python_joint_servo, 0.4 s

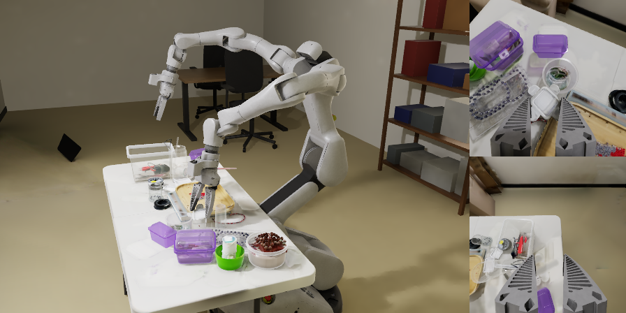R joints 63 -60 -144 -66 104 -65 11, 592 -521 278, 35 0 -94, 0 -100 1, 71. L joints -30 40 127 -98 -166 -2 58, 567 200 67, 24 12 -96, 46 -89 0, 77. Camera 958 1691 856, -32 -88 -34, -94 34 0
right.servo_j([1.107, -1.047, -2.514, -1.150, 1.815, -1.133, 0.190])
right.gripper.move(0.071)
left.servo_j([-0.521, 0.690, 2.211, -1.713, -2.902, -0.030, 1.009])
left.gripper.move(0.077)

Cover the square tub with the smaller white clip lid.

right.gripper.move(0.072)
left.servo_j([-0.515, 0.655, 2.236, -1.670, -2.914, -0.025, 0.980])
left.gripper.move(0.071)
